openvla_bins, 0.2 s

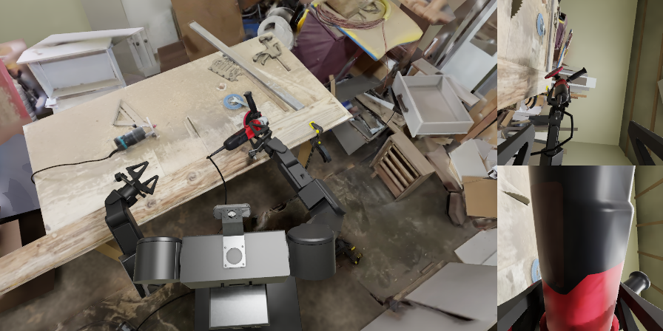R 8 -155 1291, -75 -61 27, 11 -51 -85, 70. L -375 21 1130, 60 -70 39, -15 -58 -80, 91. Camera 1214, -2 -49 -87

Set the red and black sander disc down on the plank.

132 127 128 124 134 126 75 119 134 124 127 125 120 228
